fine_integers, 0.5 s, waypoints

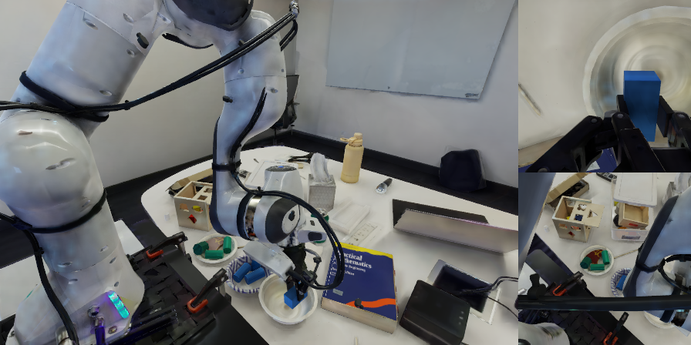R 362 -207 79, -2 -18 -98, 7 98 -18, 30. Camera -16 -470 649, 63 65 -44, 71 -70 -2
36243,-20656,7864,-1111,-31177,2817,3029

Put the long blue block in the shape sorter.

35719,-17061,20888,-1038,-31225,2573,31
